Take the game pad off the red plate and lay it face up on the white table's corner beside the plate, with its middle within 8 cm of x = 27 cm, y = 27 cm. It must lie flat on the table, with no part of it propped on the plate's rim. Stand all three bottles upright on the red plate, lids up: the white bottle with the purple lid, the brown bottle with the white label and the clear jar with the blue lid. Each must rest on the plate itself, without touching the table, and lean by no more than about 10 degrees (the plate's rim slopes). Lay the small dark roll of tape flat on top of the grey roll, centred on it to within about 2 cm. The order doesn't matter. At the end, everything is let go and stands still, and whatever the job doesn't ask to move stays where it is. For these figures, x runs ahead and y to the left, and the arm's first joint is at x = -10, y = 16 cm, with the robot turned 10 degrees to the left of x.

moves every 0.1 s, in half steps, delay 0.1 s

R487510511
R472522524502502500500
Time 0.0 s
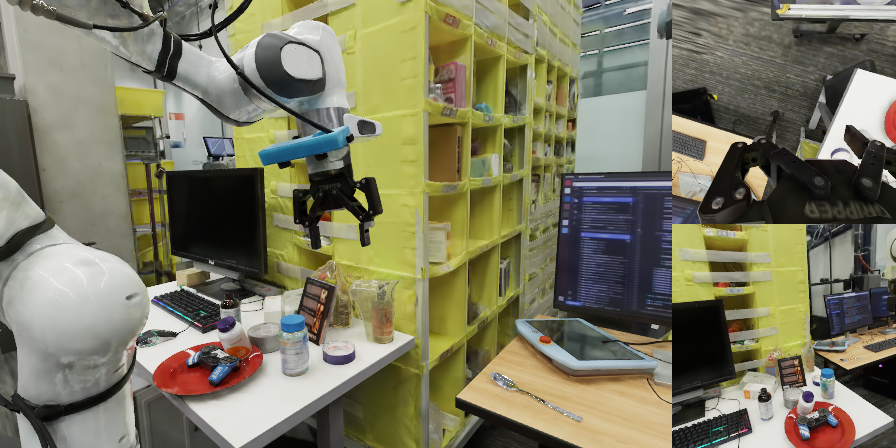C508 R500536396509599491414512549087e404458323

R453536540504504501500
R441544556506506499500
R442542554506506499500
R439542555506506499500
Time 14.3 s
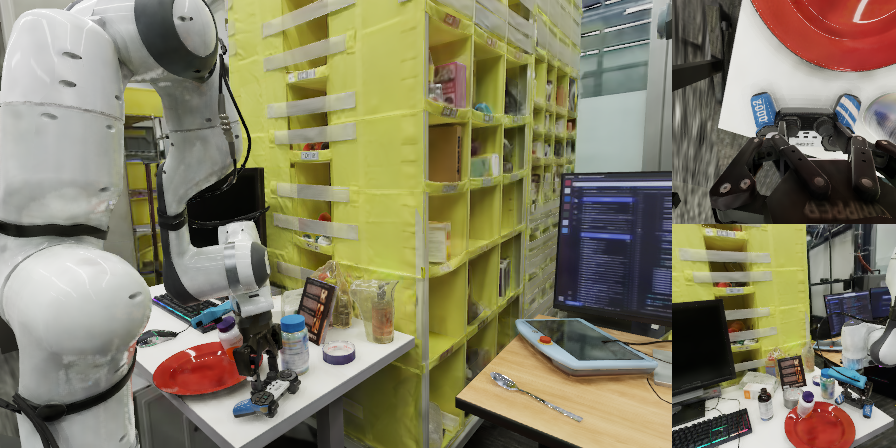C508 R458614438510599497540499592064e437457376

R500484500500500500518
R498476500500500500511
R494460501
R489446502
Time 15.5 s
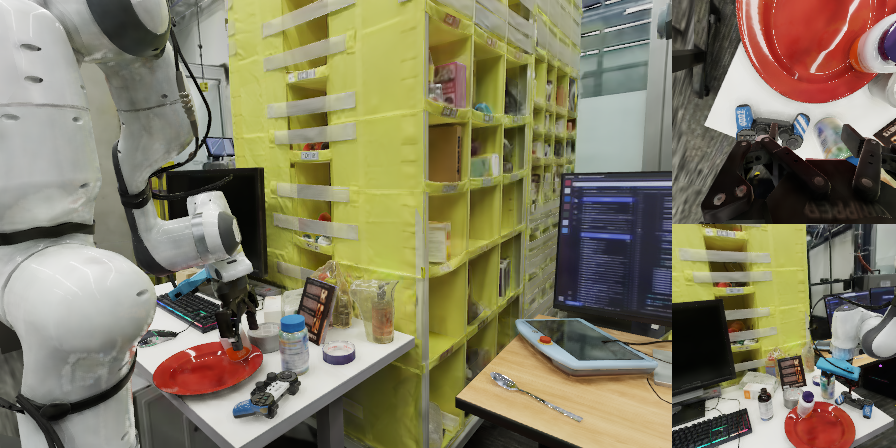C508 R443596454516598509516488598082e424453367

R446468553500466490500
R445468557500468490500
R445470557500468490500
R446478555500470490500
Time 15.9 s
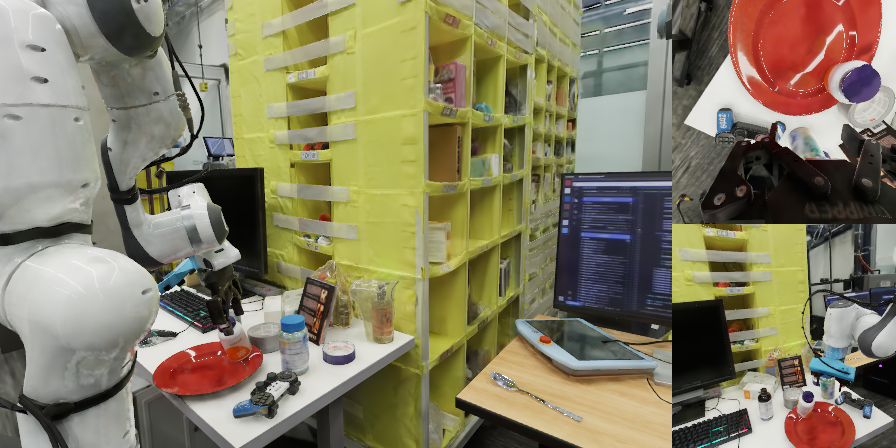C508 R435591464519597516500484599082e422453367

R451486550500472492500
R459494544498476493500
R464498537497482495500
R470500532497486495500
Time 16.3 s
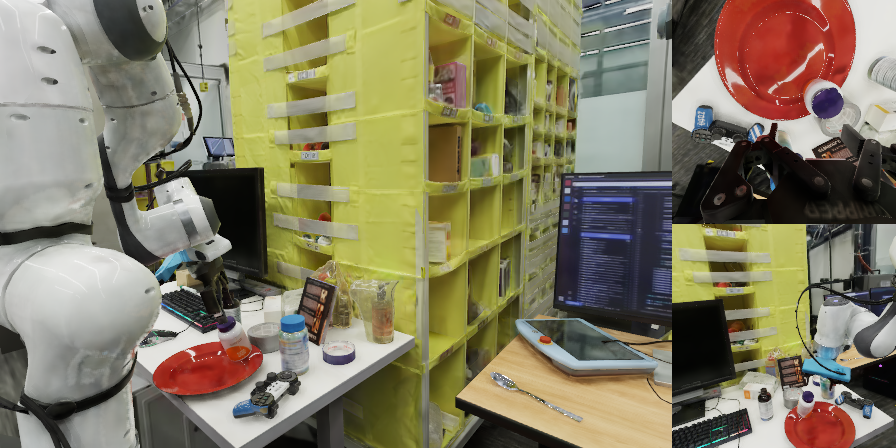C508 R429588471520596521487481597082e422454369

R476502521497490497500
R482508516497488495500
R487512513497488495500
R487516513498486493500
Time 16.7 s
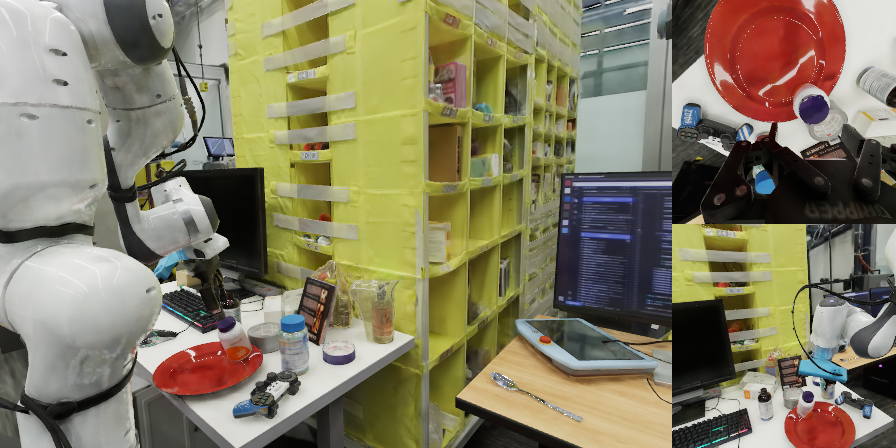C508 R427588474520595523481481596082e423454371

R484516515499486496500
R484518517501484496500
R484516517503486497500
R487512513502492499500
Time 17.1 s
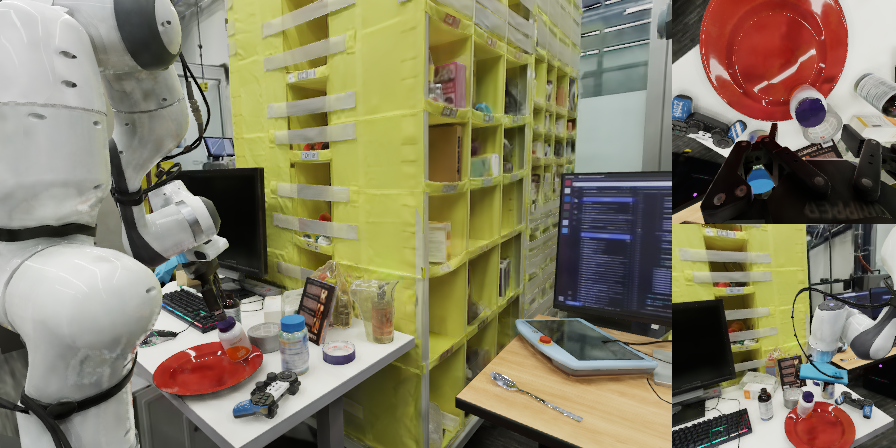C508 R426589476522594525472481594082e425455373

R490510508
R492506506
R493506504
R493506502
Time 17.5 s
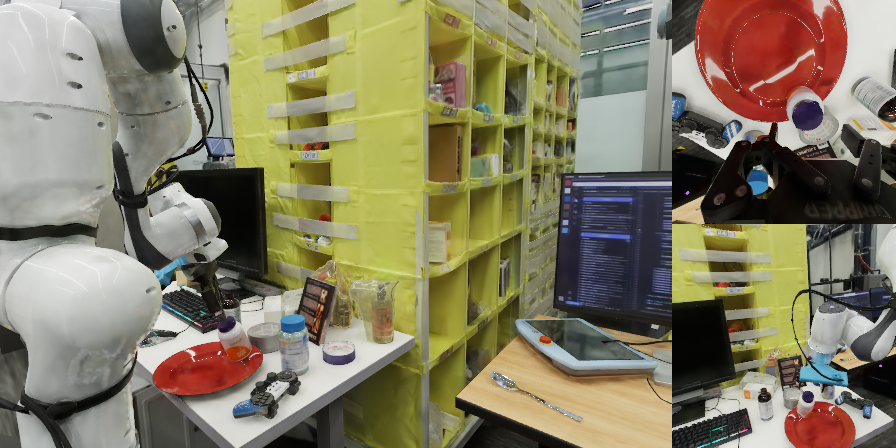C508 R425590477522594526469481593082e425455374

R493506502
R493506502
R495504503
hold
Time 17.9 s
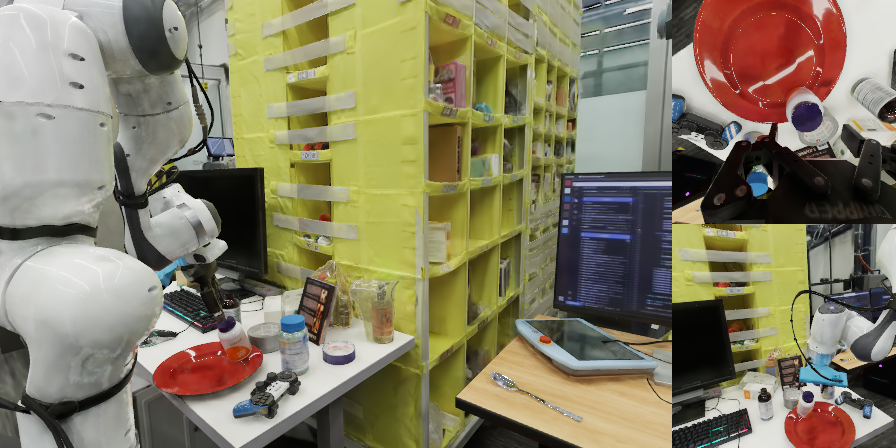C508 R425590477521594526470481593082e426455375

hold
hold
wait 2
R503512503
R505522505
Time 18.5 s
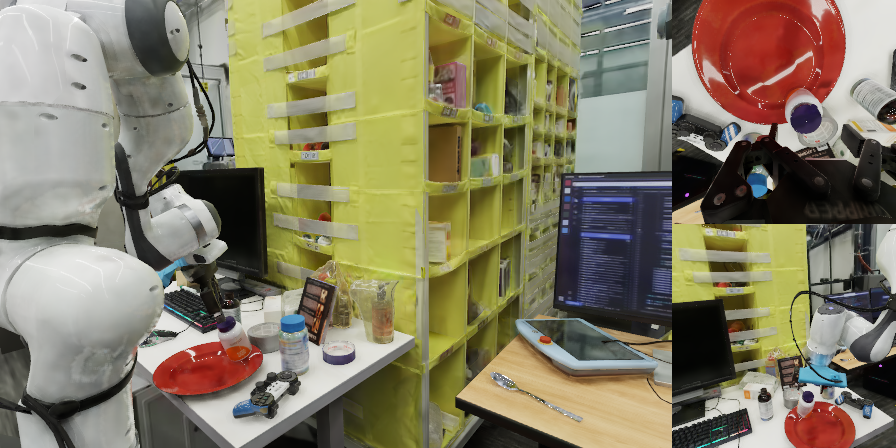C508 R425591477521594526470481593082e426456376

R506530508
R504532509
R504530511
R502526511
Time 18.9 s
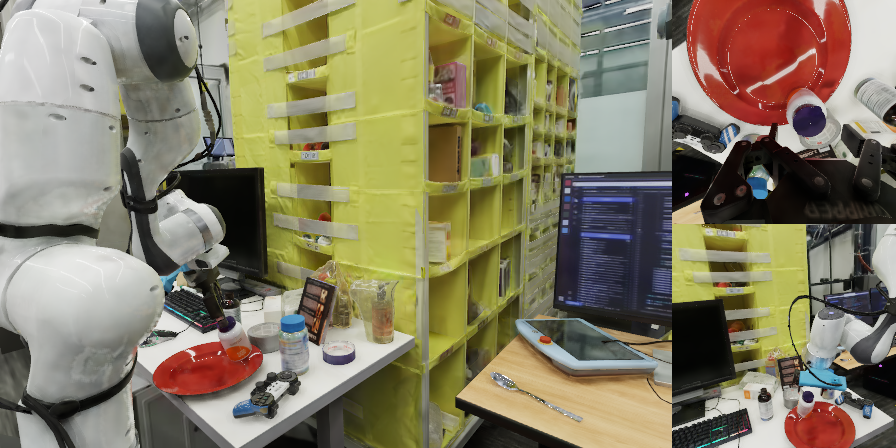C508 R426594478522594526470481593082e428457379

R502522511
R502520511502500500500
R500518508
R499512506
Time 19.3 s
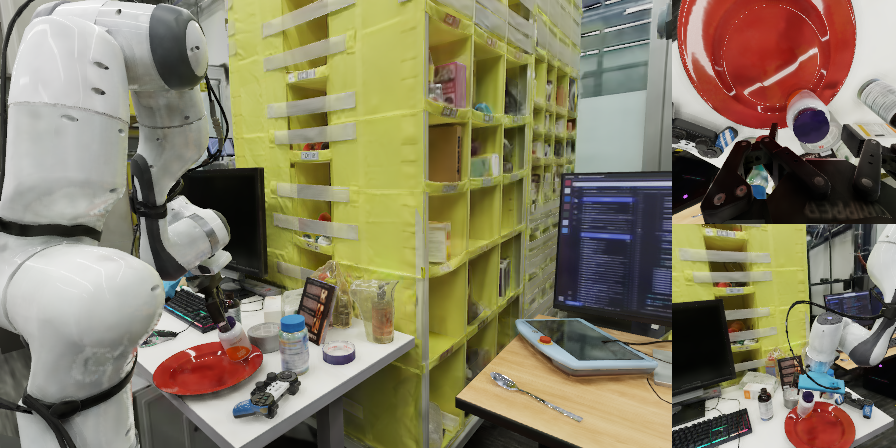C508 R427598479522594526470481593082e430458382

R499508506
R499502506
R499498504
R497498503
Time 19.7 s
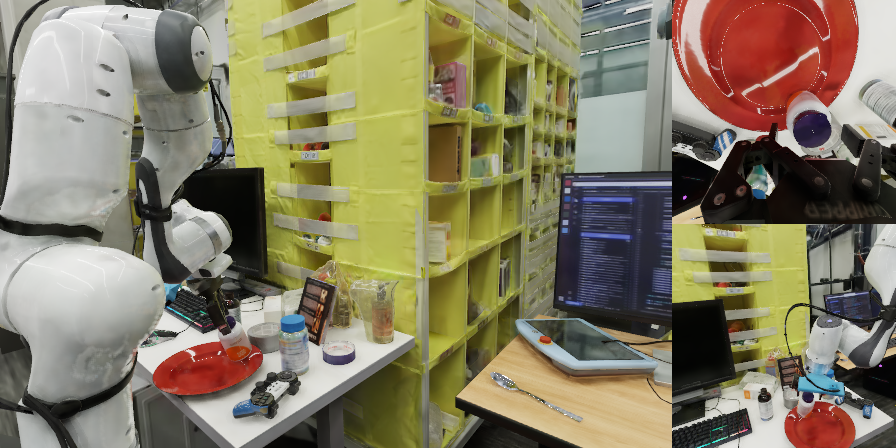C508 R427599479522594527470481593082e431459384

hold
hold
hold
hold
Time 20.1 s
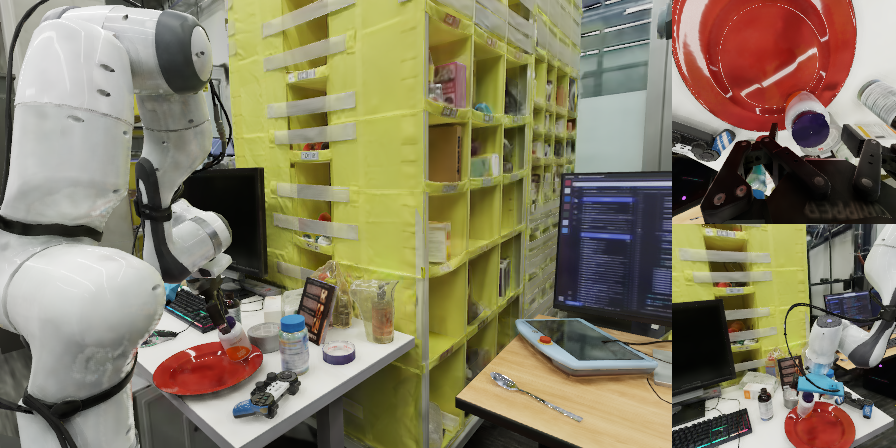C508 R426599480522594527470480593082e431459384

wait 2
R500500498500500500460
R500500498500500500460
R500500498500500500460
R500500498500500500460
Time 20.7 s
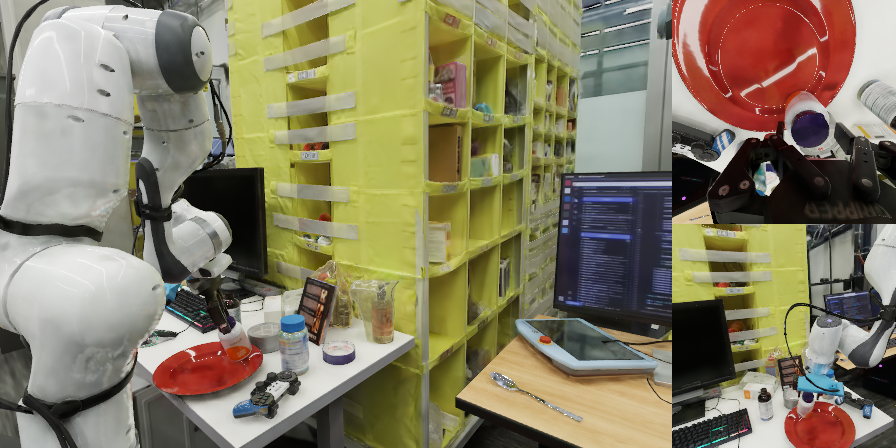C508 R426599480522594527470480593058e431459384

R500500498500498500460
R500500498500498500460
R500500498500500500460
R500500498500500500460
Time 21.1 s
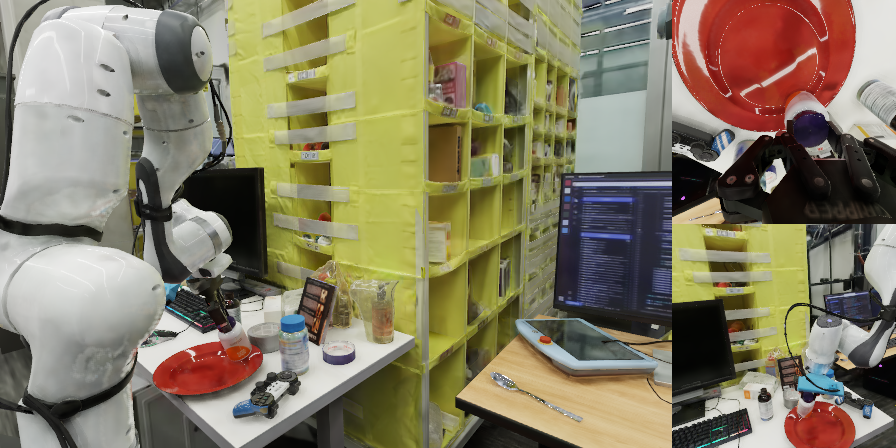C508 R426599480521594527469480593046e431459384

R500500498500500500460
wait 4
R494490492497500503490
R487478487492500506490
R469474468482500514490
R452470450475498519490
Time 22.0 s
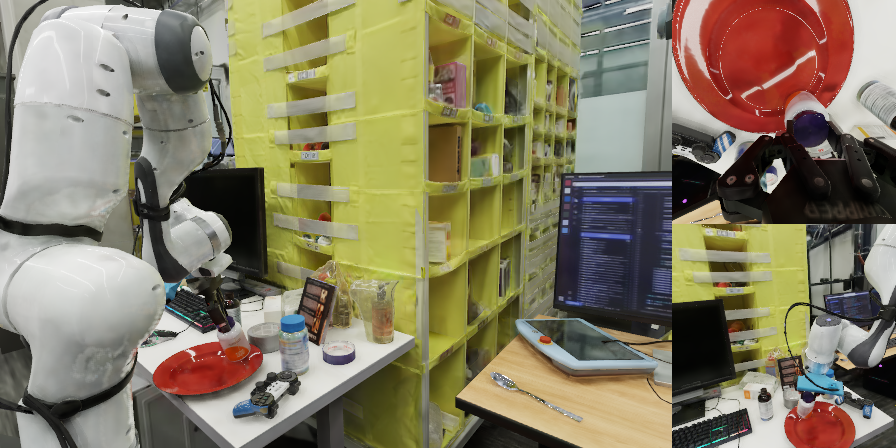C508 R425599479519595525471481594046e430459383

R444474433471496518490
R444480423472496514490
R454486427475494509490
R461490433477496509490
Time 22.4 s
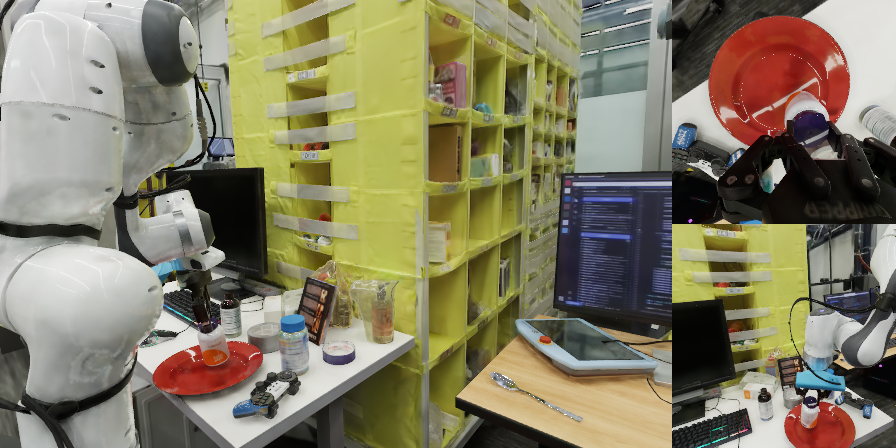C508 R415597473508599514473489596046e427457379

R469492441479496509490
R473494448479496509490
R478494456482496508490
R483494461484496506490
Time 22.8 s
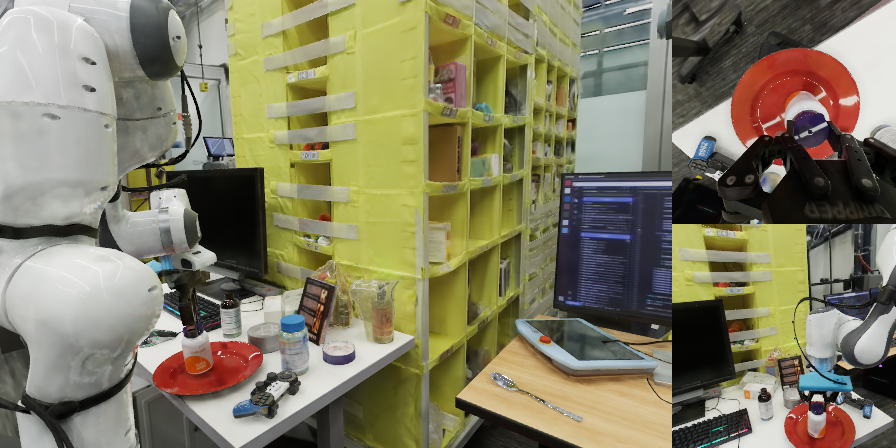C508 R409597466503600506473495596046e424456376

R487492468486496505490
R493498476489496504490
R496502481491496502490
R498506483494496501490
